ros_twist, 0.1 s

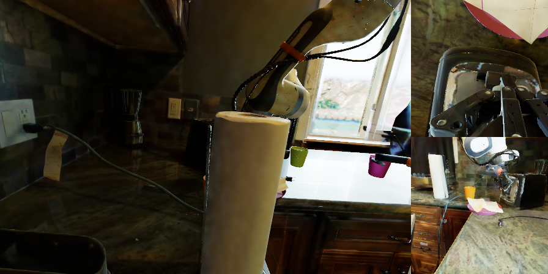R 594 17 87, 37 8 -93, -19 98 1, 0. Camera 97 552 309, 77 -59 -22, -59 -80 8

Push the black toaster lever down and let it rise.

twist: {linear: {x: 0.008, y: 0.000, z: 0.064}, angular: {x: 0.00, y: 0.00, z: 0.00}}
gripper: {position: 0.000}
